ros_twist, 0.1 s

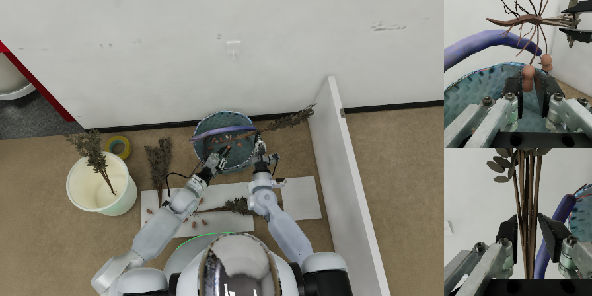R 569 -152 378, 99 -4 -15, -14 14 -98, 22. L 530 -30 343, 76 -63 -18, -64 -76 -3, 13. Camera 22 17 1636, 37 -2 -93, -9 -100 -2

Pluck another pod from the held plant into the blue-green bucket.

right_twist: {linear: {x: 0.000, y: 0.000, z: 0.000}, angular: {x: 0.00, y: 0.00, z: 0.00}}
right_gripper: {position: 0.000}
left_twist: {linear: {x: -0.009, y: 0.026, z: -0.067}, angular: {x: 0.03, y: 0.03, z: 0.02}}
left_gripper: {position: 0.000}
